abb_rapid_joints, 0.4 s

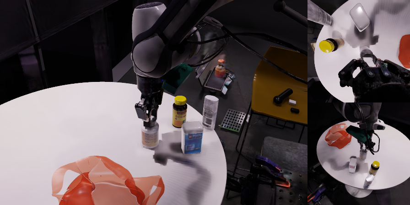R joints -7 21 -6 -125 5 143 -12, 545 -138 94, 0 -1 -100, 8 100 -1, 40. Camera 273 506 595, 32 -79 -53, -93 -38 0
MoveAbsJ [-7.5,20.8,-6.2,-124.8,4.8,143.4,-11.7], vmax, fine, tool0;
g_MoveTo 39.7;

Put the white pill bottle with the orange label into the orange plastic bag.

MoveAbsJ [-6.9,13.9,-7.2,-123.5,3.1,135.0,-10.3], vmax, fine, tool0;
g_MoveTo 0.0;
